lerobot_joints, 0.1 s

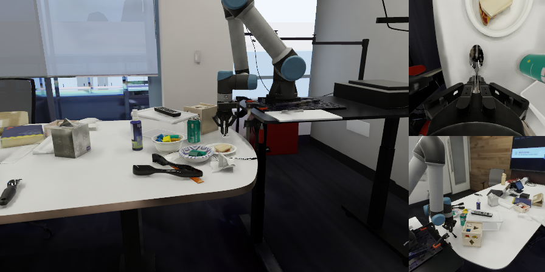R joints -192 -48 148 -189 -90 -99, 338 63 47, 0 0 -100, 100 -6 0, 9. Camera 712 1554 478, -17 -94 -29, -98 18 -1
{"j1.pos": -192.2, "j2.pos": -48.5, "j3.pos": 148.0, "j4.pos": -189.3, "j5.pos": -90.2, "j6.pos": -98.5, "grip.pos": 10}

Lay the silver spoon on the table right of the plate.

{"j1.pos": -189.5, "j2.pos": -50.0, "j3.pos": 146.7, "j4.pos": -186.8, "j5.pos": -90.3, "j6.pos": -81.4, "grip.pos": 0}
